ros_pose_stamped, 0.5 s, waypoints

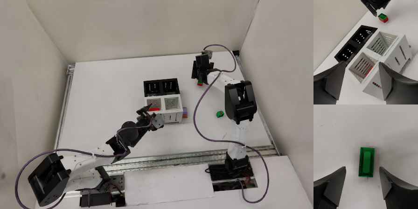R 545 -267 83, 74 -23 -63, -28 -96 2, 59. L 253 31 217, 73 -68 -2, -60 -62 -51, 62. Camera -184 49 966, 53 -3 -85, -10 -100 -2
right_pose: {position: {x: 0.5450, y: -0.2671, z: 0.0831}, orientation: {x: 0.895, y: -0.120, z: 0.425, w: 0.071}}
right_gripper: {position: 0.0588}
left_pose: {position: {x: 0.2529, y: 0.0315, z: 0.2166}, orientation: {x: 0.573, y: -0.428, z: 0.695, w: 0.075}}
left_gripper: {position: 0.0615}

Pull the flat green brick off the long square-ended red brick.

right_pose: {position: {x: 0.5538, y: -0.2751, z: 0.0854}, orientation: {x: 0.879, y: -0.152, z: 0.444, w: 0.080}}
right_gripper: {position: 0.0600}
left_gripper: {position: 0.0625}
